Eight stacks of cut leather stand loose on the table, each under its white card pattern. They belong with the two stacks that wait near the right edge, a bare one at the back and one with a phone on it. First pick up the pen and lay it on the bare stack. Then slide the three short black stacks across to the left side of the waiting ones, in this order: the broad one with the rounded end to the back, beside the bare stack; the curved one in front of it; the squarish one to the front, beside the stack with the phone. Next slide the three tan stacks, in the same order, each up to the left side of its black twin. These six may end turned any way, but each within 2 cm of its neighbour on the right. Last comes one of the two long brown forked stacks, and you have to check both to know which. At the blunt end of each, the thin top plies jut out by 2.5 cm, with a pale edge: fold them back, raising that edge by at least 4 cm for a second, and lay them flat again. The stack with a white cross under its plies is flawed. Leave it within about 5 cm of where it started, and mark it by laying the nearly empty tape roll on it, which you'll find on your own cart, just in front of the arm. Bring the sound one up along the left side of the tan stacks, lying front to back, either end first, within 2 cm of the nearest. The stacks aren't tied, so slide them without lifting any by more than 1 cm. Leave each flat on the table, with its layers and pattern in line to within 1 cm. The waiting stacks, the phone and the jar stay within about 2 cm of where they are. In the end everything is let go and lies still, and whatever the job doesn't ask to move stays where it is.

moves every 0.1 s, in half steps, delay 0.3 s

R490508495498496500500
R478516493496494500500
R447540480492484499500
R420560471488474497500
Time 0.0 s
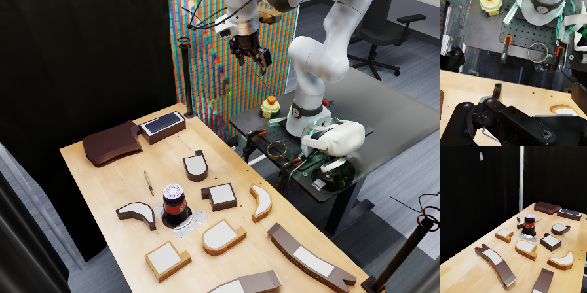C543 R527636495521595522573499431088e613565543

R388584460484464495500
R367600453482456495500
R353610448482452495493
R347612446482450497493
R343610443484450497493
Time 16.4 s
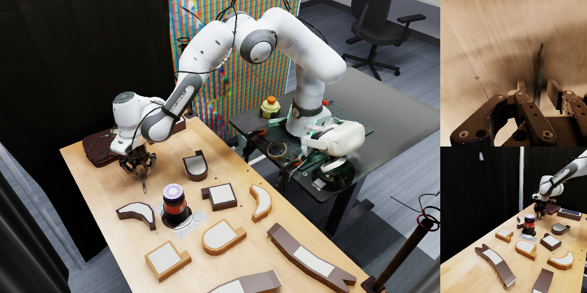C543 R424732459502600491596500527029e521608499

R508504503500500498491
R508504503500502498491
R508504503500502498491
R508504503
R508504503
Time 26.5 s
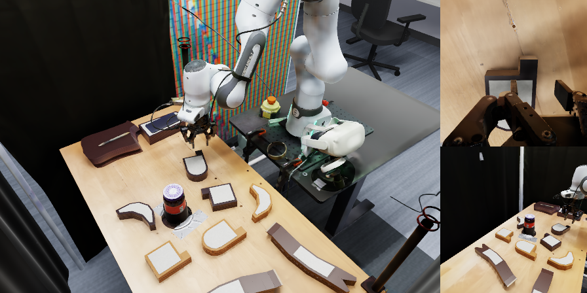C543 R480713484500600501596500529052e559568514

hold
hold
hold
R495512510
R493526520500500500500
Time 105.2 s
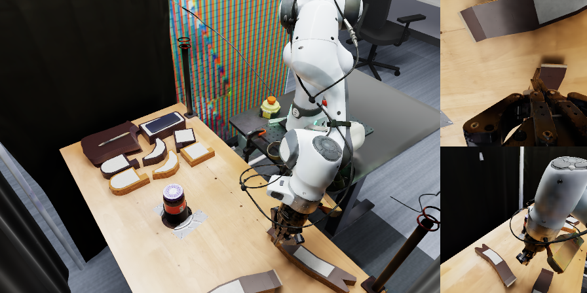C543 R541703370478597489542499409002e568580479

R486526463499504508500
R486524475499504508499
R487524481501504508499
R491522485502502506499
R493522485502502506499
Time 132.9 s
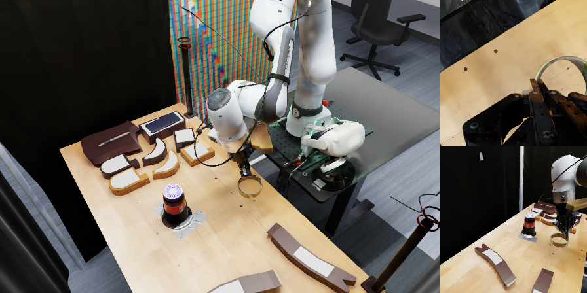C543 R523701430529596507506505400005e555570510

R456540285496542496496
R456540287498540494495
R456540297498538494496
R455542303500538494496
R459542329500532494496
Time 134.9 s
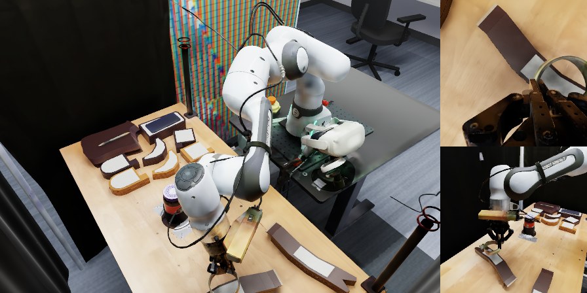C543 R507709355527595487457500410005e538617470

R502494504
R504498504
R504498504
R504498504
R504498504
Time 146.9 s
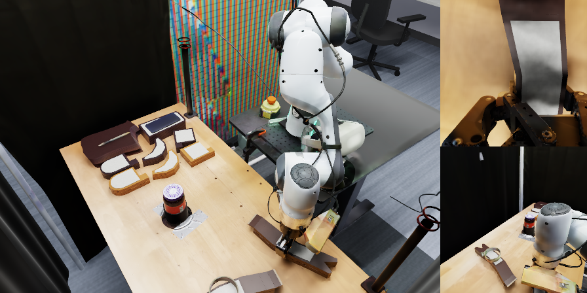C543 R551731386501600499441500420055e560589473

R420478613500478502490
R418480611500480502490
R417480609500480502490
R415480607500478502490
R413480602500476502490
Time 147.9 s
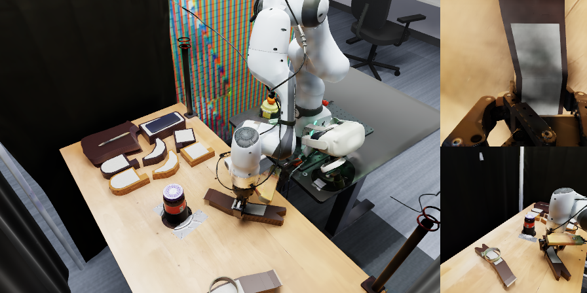C543 R518732422502600500468500405055e549581492

R406500586500462502490
R400502580500456502490
R395506573500452502490
R386506560500446500490
R380508550500442500490
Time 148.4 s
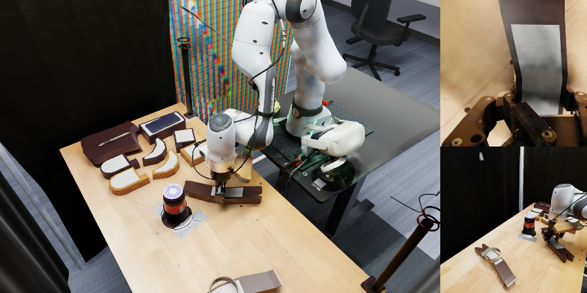C543 R499732437501600500490500401055e543581500

R377506538502442498490
R378506528502442498490
R387506516502450498490
R397504509502458498490
R414504504502466498490
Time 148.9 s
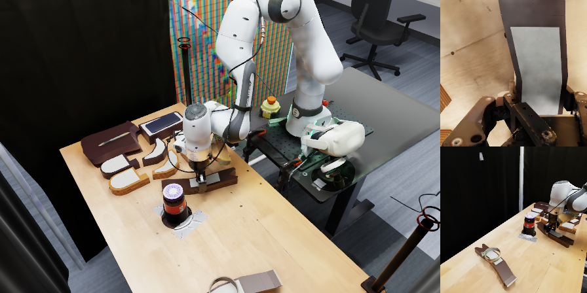C543 R479732448500600499524499403055e536584507

R428502503502474498490
R446500502502482498490
R460500503504486498490
R474496502504492500490
R484494503
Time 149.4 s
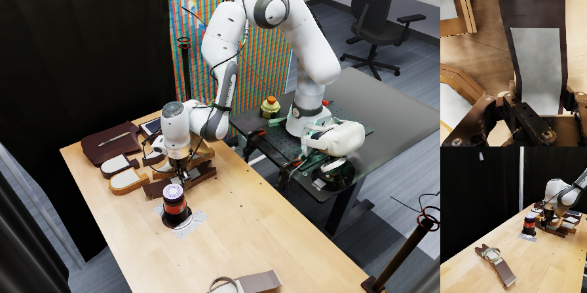C543 R463732450501600498547498412055e529590510

R490494503
R492494503
R492494503
R492494503
R492494503
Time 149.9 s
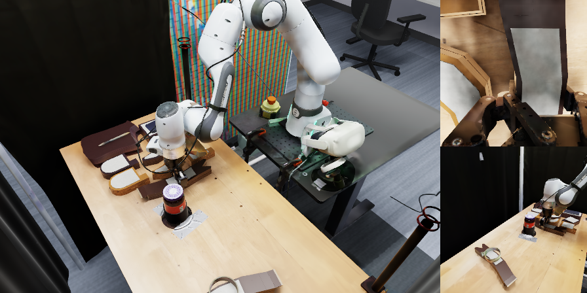C543 R460732450501600499551498414055e527592511

R494496504
R496496502
R500498502
hold
hold
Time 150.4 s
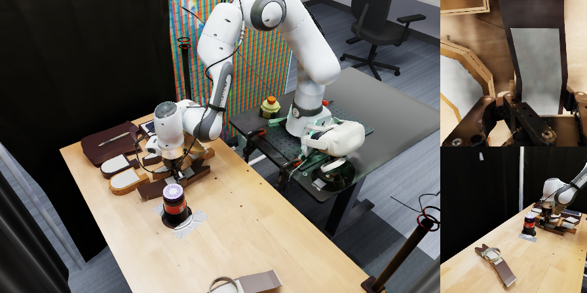C543 R459731450501600500551500414055e527592511

hold
R502500500500500500515
R502500500500500500515
R502500500500500500515
R502500500500502500509
hold
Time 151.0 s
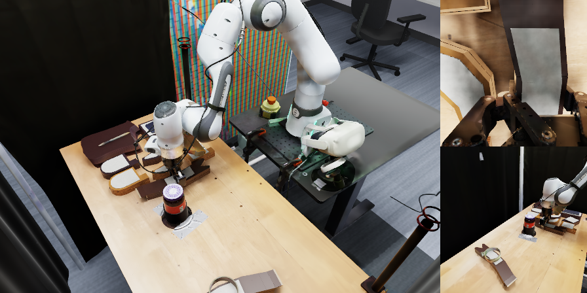C543 R459731451501600500551500414058e527592511

hold
hold
hold
hold
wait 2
R502484502
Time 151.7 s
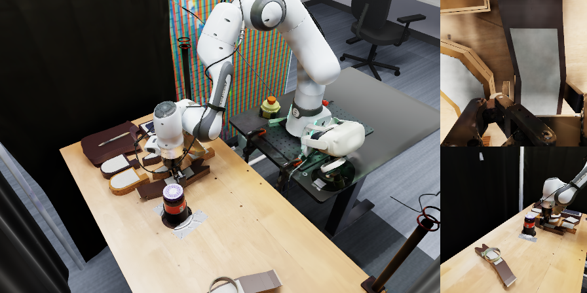C543 R459731450501600500551500414070e527592511

R502468502
R502424502
R504382502
R506362502
R510358505
R514388507
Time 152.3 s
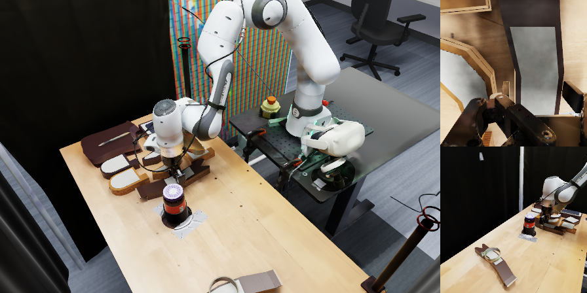C543 R458727450500600500550500414070e529590511

R518422507498496496500
R520460507498494496500
R518484505496494496500
R516496503496496496500
R514498501496496496500
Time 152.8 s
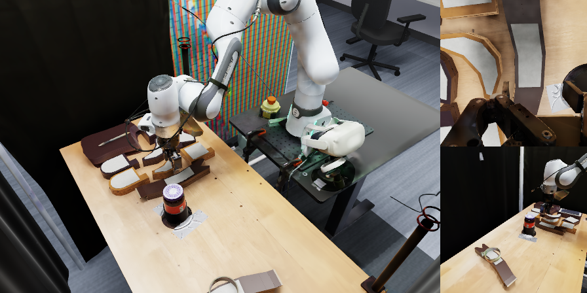C543 R457706450499600502549502413070e537581513

R510496501496496496500
R510494499496496496500
R508494501
R506494500
R504496502
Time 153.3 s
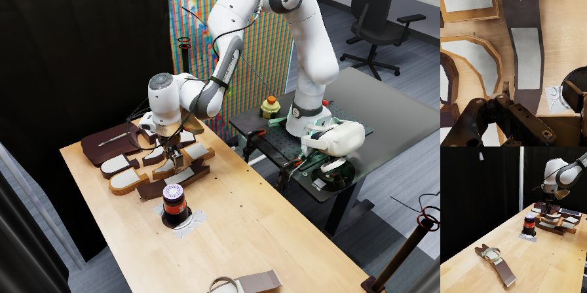C543 R458706451500600501550501414070e538580514

R502496502
R502498500
hold
hold
hold
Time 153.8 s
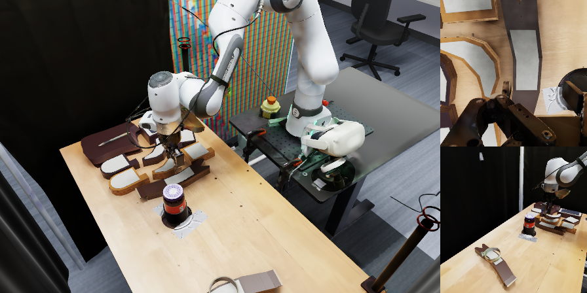C543 R459705451501600500551500414070e539579514

hold
hold
hold
hold
hold
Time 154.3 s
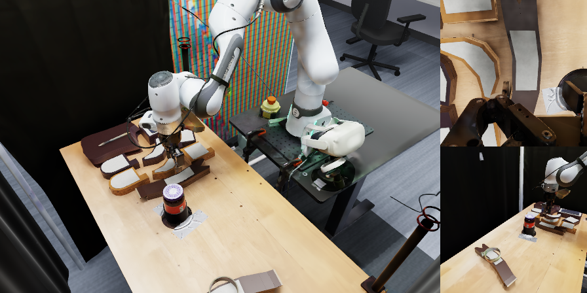C543 R459705451501600500551500414070e539579514

hold
hold
hold
hold
hold
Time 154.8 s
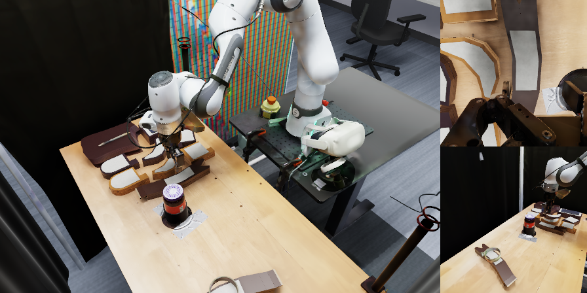C543 R459705451501600500551500414070e539579514

hold
hold
hold
hold
hold
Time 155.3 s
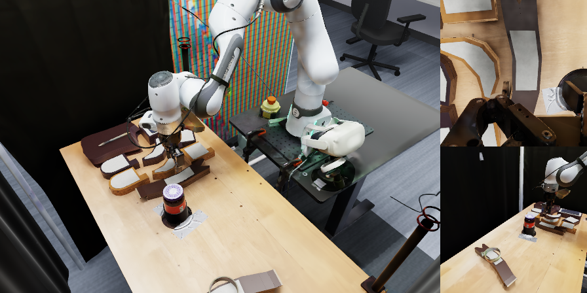C543 R459705451501600500551500414070e539579514

done
